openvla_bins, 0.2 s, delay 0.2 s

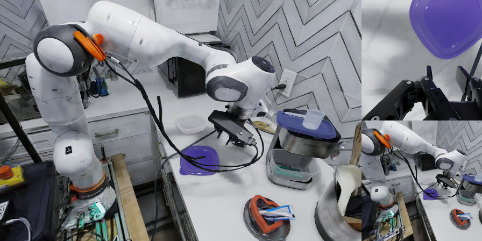R 175 75 716, -12 66 75, -75 -55 37, 38. Camera 602, -2 -82 -57

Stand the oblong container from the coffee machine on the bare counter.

141 136 111 143 134 107 109
